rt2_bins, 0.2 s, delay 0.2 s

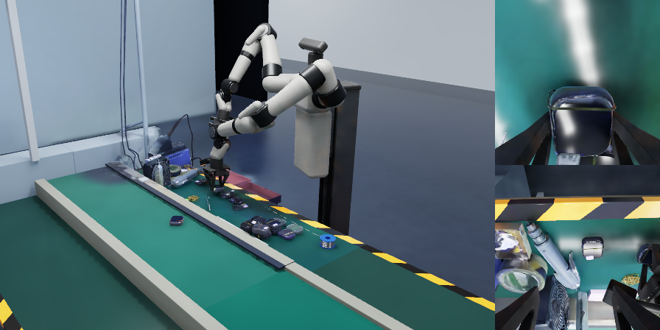R 305 -312 182, 29 10 -95, -35 94 -1, 56. L 368 -126 26, 1 1 -100, -96 -28 -1, 44. Camera 900 1768 842, -31 -89 -34, -94 33 0

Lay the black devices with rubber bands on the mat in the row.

0 128 128 128 128 128 128 94 128 128 128 127 129 127 52
